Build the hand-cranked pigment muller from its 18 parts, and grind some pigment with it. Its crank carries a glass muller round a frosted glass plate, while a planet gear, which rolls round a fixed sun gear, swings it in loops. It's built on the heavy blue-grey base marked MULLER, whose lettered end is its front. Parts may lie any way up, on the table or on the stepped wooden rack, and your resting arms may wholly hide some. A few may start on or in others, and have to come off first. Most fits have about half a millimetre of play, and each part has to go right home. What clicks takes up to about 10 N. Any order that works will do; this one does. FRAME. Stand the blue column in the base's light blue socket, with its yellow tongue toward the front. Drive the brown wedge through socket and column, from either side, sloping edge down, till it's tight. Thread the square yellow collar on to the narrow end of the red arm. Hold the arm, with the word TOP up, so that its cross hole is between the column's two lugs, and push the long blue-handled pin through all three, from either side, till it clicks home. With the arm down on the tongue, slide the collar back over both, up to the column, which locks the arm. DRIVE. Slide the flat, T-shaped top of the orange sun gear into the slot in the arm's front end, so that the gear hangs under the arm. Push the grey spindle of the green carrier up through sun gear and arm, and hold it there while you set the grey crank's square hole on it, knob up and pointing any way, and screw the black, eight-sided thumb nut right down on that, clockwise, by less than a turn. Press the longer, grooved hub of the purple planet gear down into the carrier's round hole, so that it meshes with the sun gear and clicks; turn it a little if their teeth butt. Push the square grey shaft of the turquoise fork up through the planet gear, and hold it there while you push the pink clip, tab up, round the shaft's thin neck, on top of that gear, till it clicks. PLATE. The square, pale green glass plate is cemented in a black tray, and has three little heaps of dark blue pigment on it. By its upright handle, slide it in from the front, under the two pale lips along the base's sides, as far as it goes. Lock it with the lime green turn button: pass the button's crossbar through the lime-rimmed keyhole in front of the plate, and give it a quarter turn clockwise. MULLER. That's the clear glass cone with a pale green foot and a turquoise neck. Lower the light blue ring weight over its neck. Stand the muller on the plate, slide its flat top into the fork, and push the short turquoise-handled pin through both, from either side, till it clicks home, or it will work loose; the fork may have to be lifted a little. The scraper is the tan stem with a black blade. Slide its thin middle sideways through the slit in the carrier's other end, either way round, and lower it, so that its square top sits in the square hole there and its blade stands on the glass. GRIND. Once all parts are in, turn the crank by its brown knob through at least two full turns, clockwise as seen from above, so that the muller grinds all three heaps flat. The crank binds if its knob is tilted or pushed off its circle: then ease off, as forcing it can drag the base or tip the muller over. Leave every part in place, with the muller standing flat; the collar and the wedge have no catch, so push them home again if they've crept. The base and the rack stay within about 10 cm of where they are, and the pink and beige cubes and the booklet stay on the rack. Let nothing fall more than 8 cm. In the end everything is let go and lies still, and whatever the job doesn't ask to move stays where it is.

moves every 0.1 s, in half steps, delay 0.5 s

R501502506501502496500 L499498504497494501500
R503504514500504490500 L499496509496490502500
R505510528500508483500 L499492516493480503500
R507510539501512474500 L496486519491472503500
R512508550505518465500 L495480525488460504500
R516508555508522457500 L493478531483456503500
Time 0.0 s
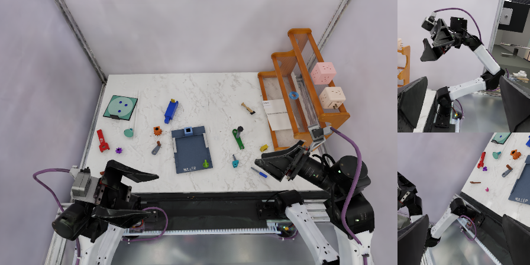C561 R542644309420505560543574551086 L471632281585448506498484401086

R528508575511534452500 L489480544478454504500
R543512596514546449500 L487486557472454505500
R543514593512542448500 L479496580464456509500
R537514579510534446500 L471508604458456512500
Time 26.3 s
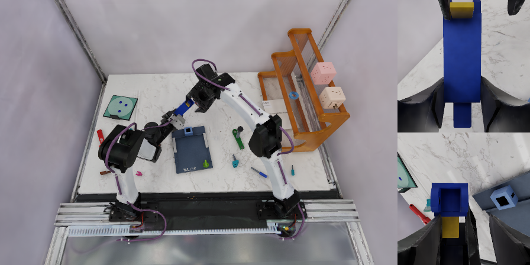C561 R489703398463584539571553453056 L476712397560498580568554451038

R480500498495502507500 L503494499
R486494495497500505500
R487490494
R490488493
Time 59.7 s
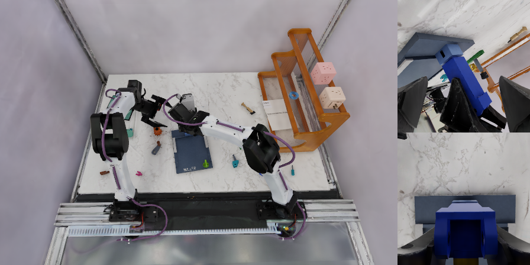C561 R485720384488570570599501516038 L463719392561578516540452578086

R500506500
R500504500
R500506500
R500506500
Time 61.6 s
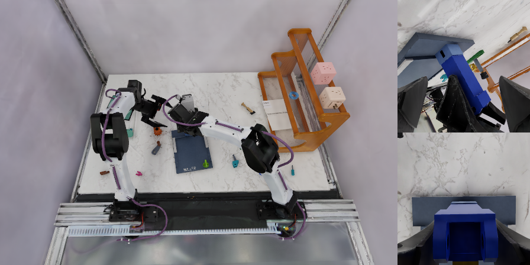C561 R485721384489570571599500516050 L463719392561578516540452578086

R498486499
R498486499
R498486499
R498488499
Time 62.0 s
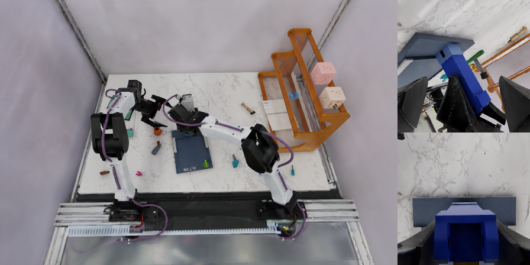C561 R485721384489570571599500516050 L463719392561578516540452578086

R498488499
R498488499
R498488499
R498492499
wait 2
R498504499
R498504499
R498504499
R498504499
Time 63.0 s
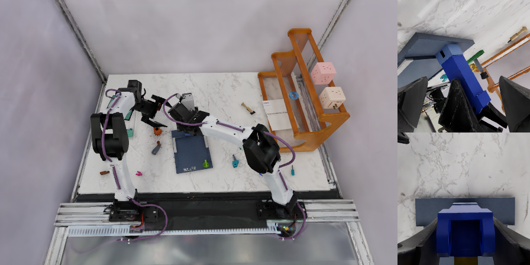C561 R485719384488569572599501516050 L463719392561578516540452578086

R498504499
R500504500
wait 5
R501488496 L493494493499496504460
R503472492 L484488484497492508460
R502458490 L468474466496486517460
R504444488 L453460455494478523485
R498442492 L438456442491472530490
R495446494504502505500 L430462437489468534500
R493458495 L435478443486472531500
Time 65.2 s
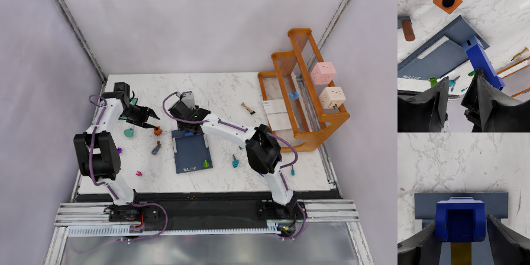C561 R485715383489570570599499517050 L448709374535591522532466588033

R502502504 L420528430485474536500
R502502504 L419528427483474535500
R502502504 L418528426483472535500
L418526426483474535500
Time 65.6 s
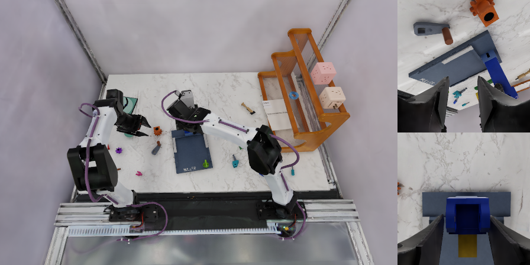C561 R484712382487569571599501517050 L439710365520596521525474593033

L418526426483474535500
L418526426483474535500
L418526426483474535500
L417526423482474536500
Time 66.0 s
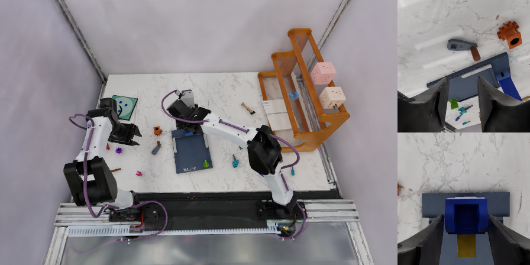C561 R485712382488569571599501516050 L429713355504598519518481596033

L416526425481474538500
L420526430482476536500
L422534441481474538500
L428540457484474537500
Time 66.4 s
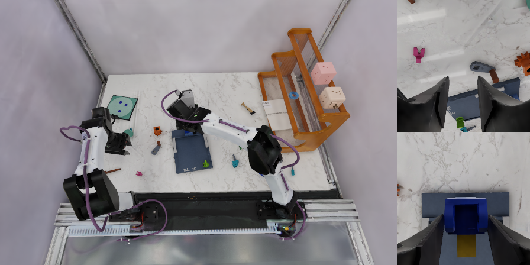C561 R485712382488569571599501516050 L419715345489598514508487599033

L433540470485476536500
L447528485489482529500
L453524494492482526500
L458526498491484523500
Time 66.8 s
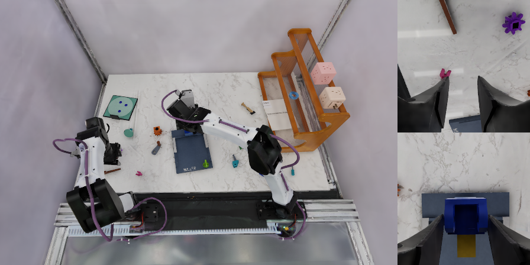C561 R485712382488569571599501516050 L409719334475597506497493600033

L462532498490482522500
L466530496490484522500
L468524497491486520500
L471522497492488519500
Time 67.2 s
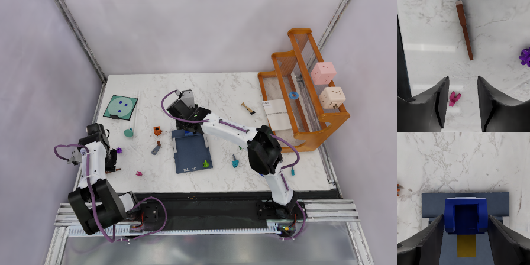C561 R485712382488569571599501516050 L404723331464593500490496599033

L474522499490490518500
L475524497490490518500
L478520497491492516500
L481514496493494514500
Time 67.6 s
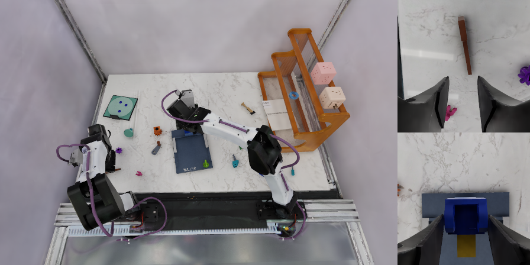C561 R485712382488569571599501516050 L401727331459591495483498599033

L483508496492496512500
L486508495492496512500
L487508494490498510500
L487506494490498510500
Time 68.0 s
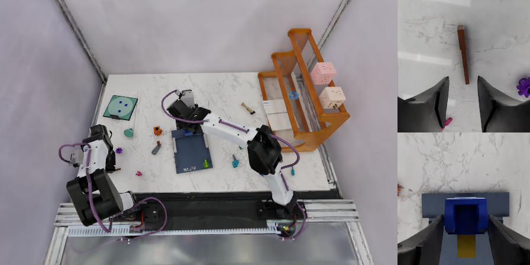C561 R485712382488569571599501516050 L399730331456589493480498598033

L490506493492498509500
L492502494495498507500
L495500497
hold
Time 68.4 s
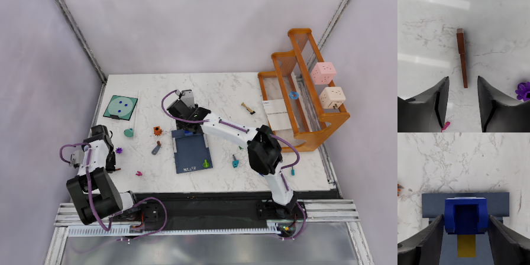C561 R485712382488569571599501516050 L398730332454588492479498598033

hold
hold
hold
hold
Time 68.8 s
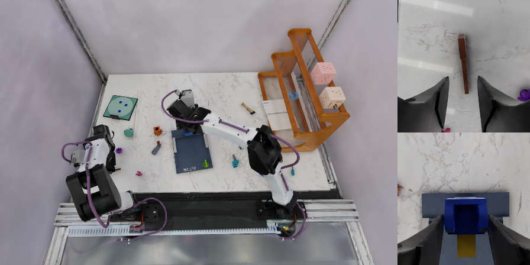C561 R485712382488569571599501516050 L397731331451586489478500598033

L504500501501500491500
L507500500504500488500
L513498499506500477500
L518498498508500467500
L518496498512500458500
L519492501515500450500
L510488507519500445500
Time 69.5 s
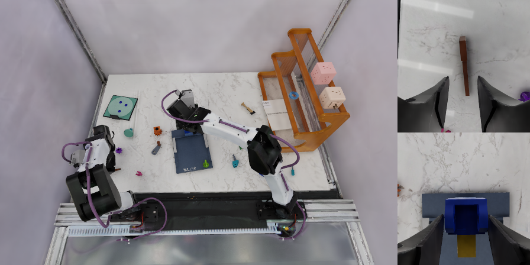C561 R485712382488569571599501516050 L397731331451586488478500597033

L498484513521502442500
L487486515520504443500
L486488517517506448500
L490486518516508455500
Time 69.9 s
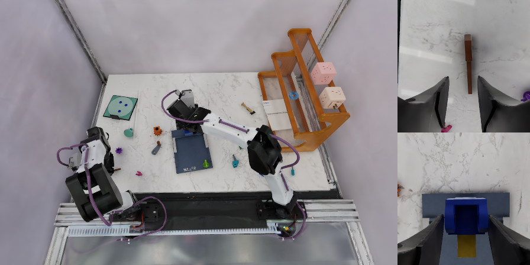C561 R485712382488569571599501516050 L398732329464593489473501596033

L493484517515508464500
L494484515516506470500
L494484513514504473500
L492484512513502475500
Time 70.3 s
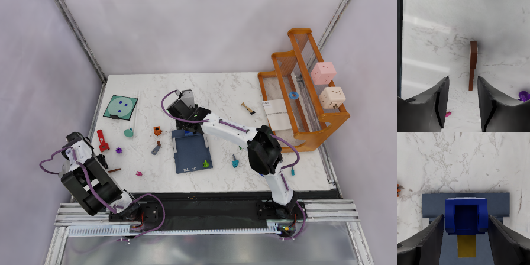C561 R485712382488569571599501516050 L394732328487599493468502595033

L496484512512502479500
L495482511513502482500
L494482513514502480500
L494482513511502484500
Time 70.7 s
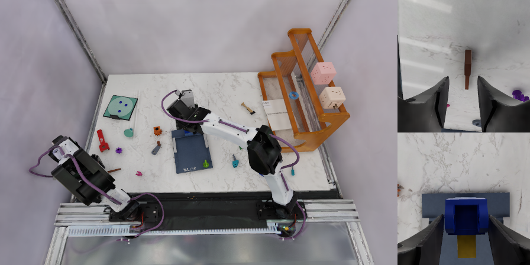C561 R485712382488569571599501516050 L391732328500600496469504595033

L496484512512502486500
L499486512511502491500
L497484515512500494500
L497484515511500495500
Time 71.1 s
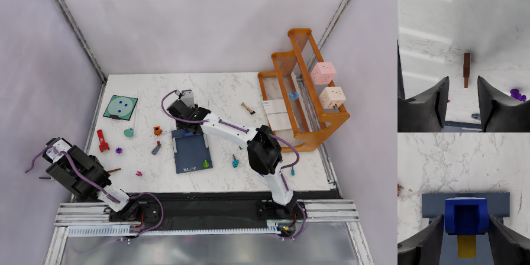C561 R485712382488569571599501516050 L389732328506600497469505595033

L497484515511500495500
L496486512508500496500
L494492508507500497500
L494496505
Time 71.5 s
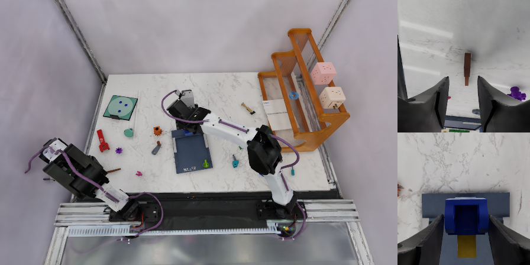C561 R485712382488569571599501516050 L390732328510599498469505595033

L495500504
L495502504
L493502503
L494502501
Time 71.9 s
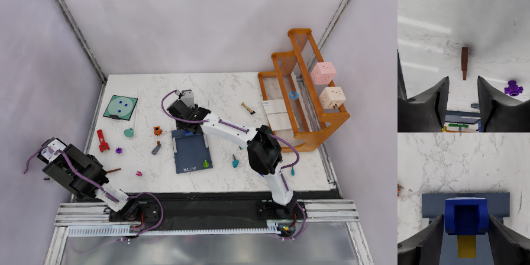C561 R485712382488569571599501516050 L390730329514599501469504595033

L494502501
L494502501
L494502501
L494502501
